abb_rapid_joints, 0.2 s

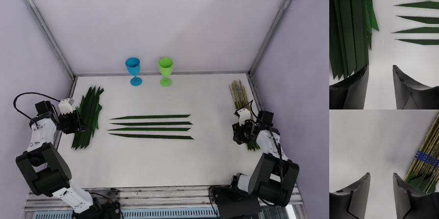R joints -30 72 38 -30 -26 -41, 246 -390 74, 56 17 -81, 30 -95 0, 35. L joints 20 102 75 -41 31 16, 376 363 122, 49 -38 -79, -13 -92 36, 36. Camera -132 26 985, 54 -7 -84, -14 -99 -1
T_ROB_R: MoveAbsJ [-30.0,72.2,38.0,-30.0,-25.6,-41.5], vmax, fine, tool0;
T_ROB_R: g_MoveTo 35.3;
T_ROB_L: MoveAbsJ [20.0,101.8,74.8,-41.1,31.3,15.9], vmax, fine, tool0;
T_ROB_L: g_MoveTo 35.7;

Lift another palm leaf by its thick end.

T_ROB_R: MoveAbsJ [-18.2,72.8,39.0,-31.6,-30.9,-49.7], vmax, fine, tool0;
T_ROB_R: g_MoveTo 36.4;
T_ROB_L: MoveAbsJ [11.7,90.2,66.1,-41.1,28.9,2.2], vmax, fine, tool0;
